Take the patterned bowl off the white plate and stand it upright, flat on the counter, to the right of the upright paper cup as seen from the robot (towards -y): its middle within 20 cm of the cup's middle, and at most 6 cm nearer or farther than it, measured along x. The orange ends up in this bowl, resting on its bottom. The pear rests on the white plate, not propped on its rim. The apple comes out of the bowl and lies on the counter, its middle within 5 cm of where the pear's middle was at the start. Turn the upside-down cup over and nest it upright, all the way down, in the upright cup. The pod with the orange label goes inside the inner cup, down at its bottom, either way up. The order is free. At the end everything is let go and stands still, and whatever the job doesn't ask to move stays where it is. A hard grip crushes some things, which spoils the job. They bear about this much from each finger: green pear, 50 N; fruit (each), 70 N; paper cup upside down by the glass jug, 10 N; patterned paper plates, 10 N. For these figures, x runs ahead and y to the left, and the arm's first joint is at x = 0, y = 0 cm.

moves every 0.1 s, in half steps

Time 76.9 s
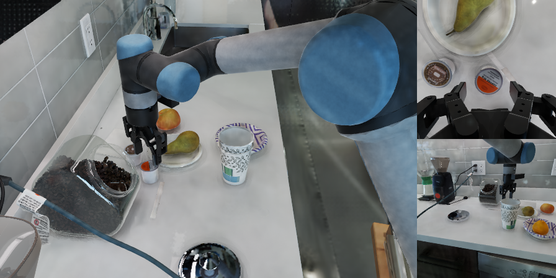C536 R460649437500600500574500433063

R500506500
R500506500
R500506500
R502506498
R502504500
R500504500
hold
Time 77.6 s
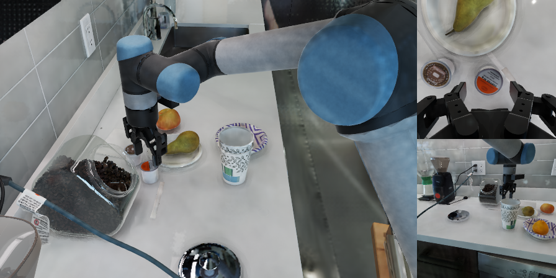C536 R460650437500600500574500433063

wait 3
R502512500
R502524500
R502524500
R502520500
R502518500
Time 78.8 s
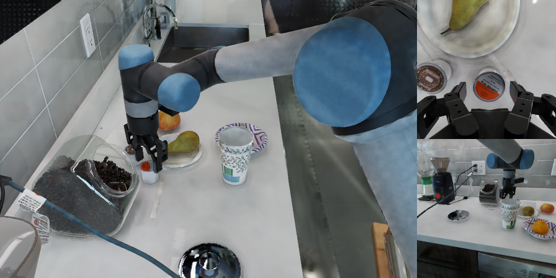C536 R460655437500600500574500433063

R502504500
R502504500
R502502500500500500460
R502500500500500500460
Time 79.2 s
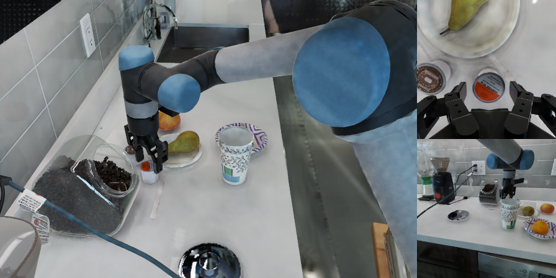C536 R461655437500600500574500433055

R502500500500500500460
R500500500500500500460
R500500500500500500460
R500498500500500500460
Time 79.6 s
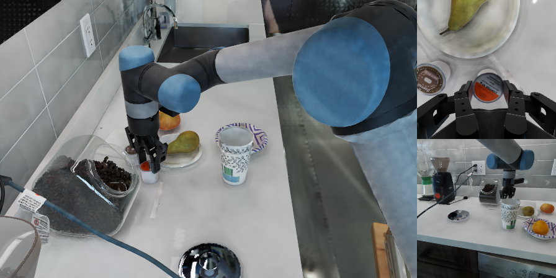C536 R461655437500600500574500433044

R500498500500500500460
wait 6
R502474500
R504448501
R524416500500492500490
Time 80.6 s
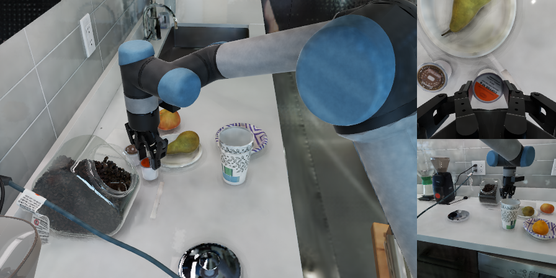C536 R461652437500600499574499433044

R542402501502484500490
R556392503502478500490
R558392503502478500490
R562392502500478500490
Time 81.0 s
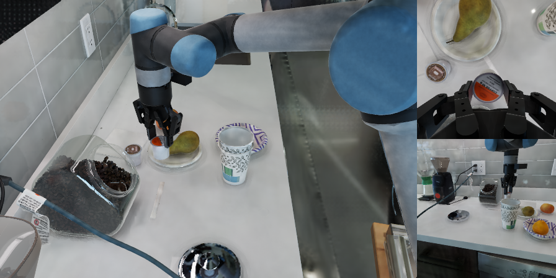C536 R471633437501600500582499443044

R562392502500478502490
R540430500500486502490
R518466501502494502490
R502494498
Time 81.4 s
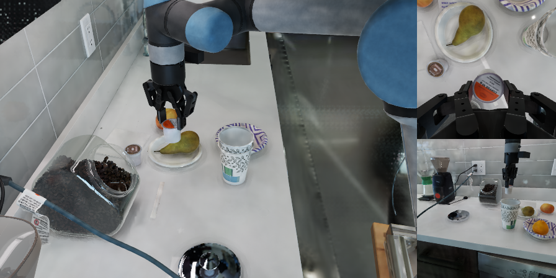C536 R477623437500600499586500450044

R500492500
R500492498
R500492500
R500494498
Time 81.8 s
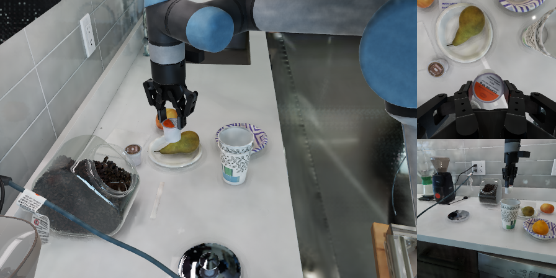C536 R477622437500600500586500450044

hold
hold
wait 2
R524494504500504500490
R583486513500512500490
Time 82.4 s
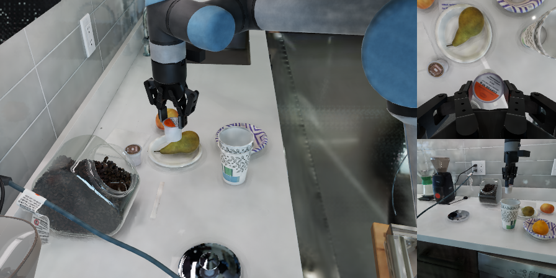C536 R480621437500600500586500449044

R655478516500522500490
R697480509500530500490
R689488493500530500490
R635496489500522500490
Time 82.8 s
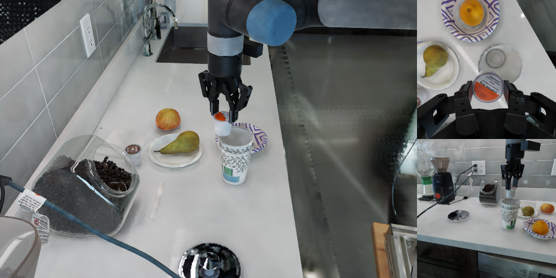C536 R511618438500600500576500435044

R566500494500510500490
R518502501
hold
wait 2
R500534502
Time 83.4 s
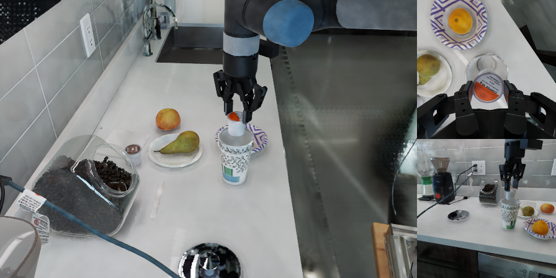C536 R516618437500600500574500433044

R500592502
R500616500
R502580498
R500528498
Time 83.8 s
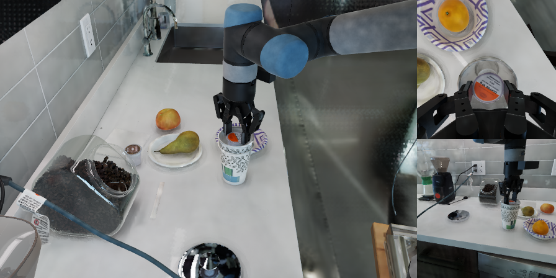C536 R516633438500600500574500433044

R500504498
hold
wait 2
R500502500500500500514
R500502500500500500505
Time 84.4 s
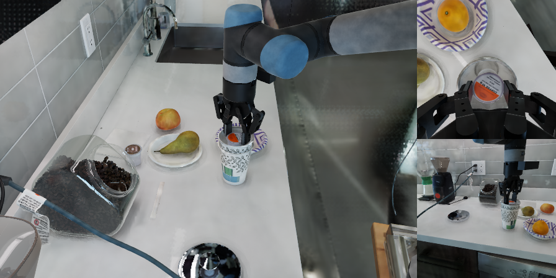C536 R516633437500600500574500433045

R500502500500500500505
hold
hold
hold
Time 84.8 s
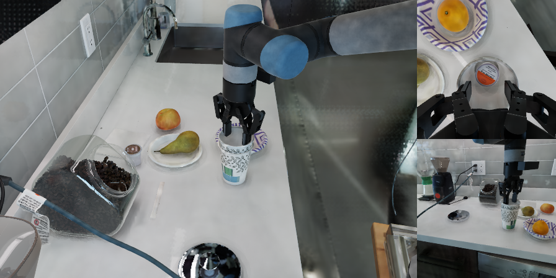C536 R516634437500600500574500433048

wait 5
R500490500
R500480500
R500458500
R500444500
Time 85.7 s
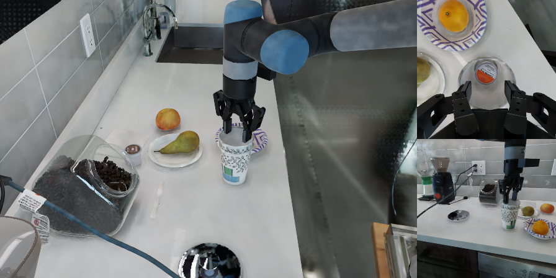C536 R516630437500600500574500433049

R500454502
R500476502
R500492502
R500492502
R500492502
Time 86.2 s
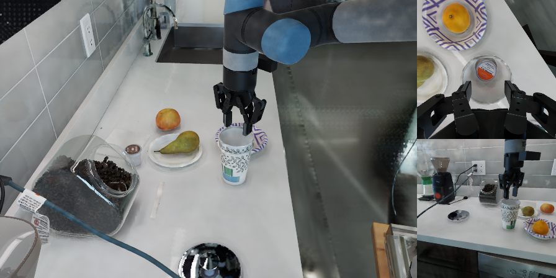C536 R516626437500600500574500433049

R500494502
R500496500
hold
hold
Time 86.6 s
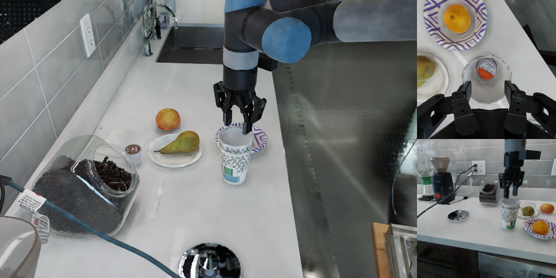C536 R516626437500600500574500433049

hold
R487482516500500500536
R473464532500502500536
R452446559500502500536
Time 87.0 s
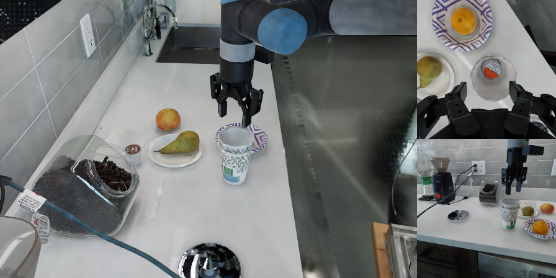C536 R514621441500600500574501433067

R441444570498502498524
R433440581498502498512
R433440579498504500500
R456464550
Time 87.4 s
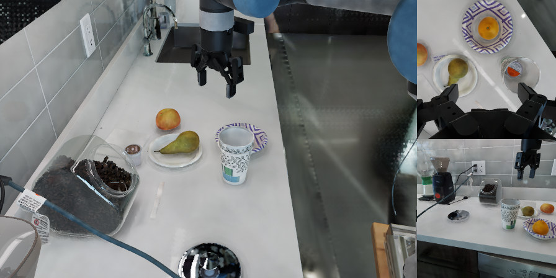C536 R503610455500600500573500431085

R479488519
R496508497
R498506498
R498506498
R498506498
R498506500
R498504500
hold
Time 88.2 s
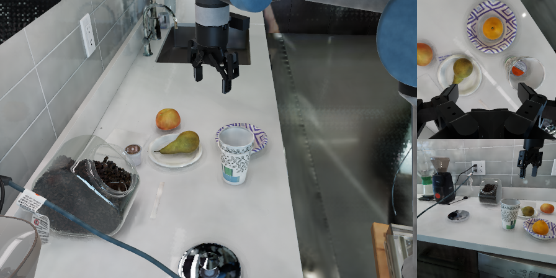C536 R501609456500600500572500431085

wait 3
R493504509
R475512532
R449526565
R426544596500498500500
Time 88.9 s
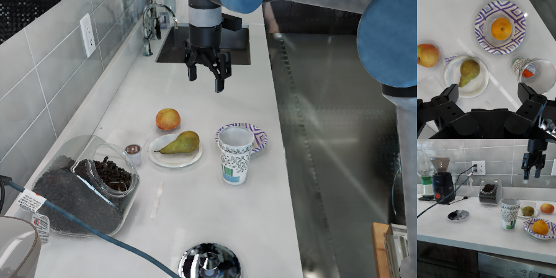C536 R496612463500600499572500431085

R411564616
R404584625
R402602622500498500500
R407616613
